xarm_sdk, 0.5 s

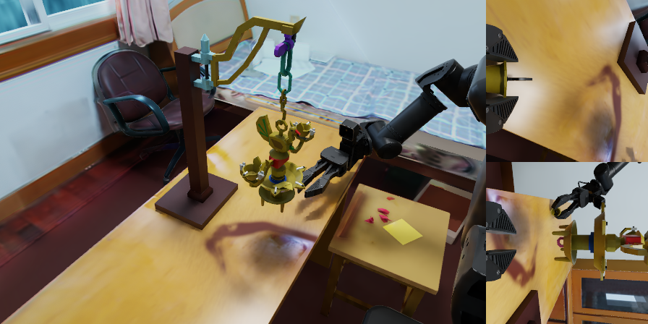R 414 -130 83, 20 97 -16, 98 -21 0, 21. L 375 341 25, 43 -59 -68, -81 -58 -1, 46. Camera 149 592 760, 43 -66 -61, -84 -55 0
right.set_servo_cartesian([414.2, -129.8, 83.4, -179.0, -80.7, 77.1])
right.set_gripper_position(166)
left.set_servo_cartesian([375.4, 340.6, 25.4, -178.8, -47.1, -55.2])
left.set_gripper_position(359)

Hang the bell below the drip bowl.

right.set_servo_cartesian([414.1, -129.6, 83.5, -179.2, -80.6, 77.3])
left.set_servo_cartesian([382.4, 320.7, 70.2, -170.3, -44.7, -69.3])
left.set_gripper_position(0)
